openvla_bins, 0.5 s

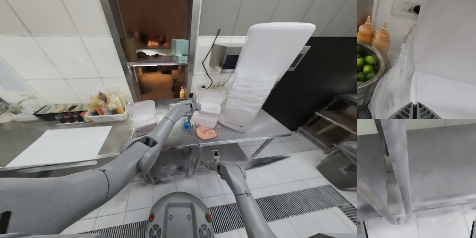R 253 361 836, 1 30 96, 100 0 -1, 119. L 169 -116 862, 40 -16 90, 91 -5 -41, 1. Camera 689, 1 -75 -66

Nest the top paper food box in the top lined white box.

128 128 128 128 128 128 252 128 138 139 126 127 128 0
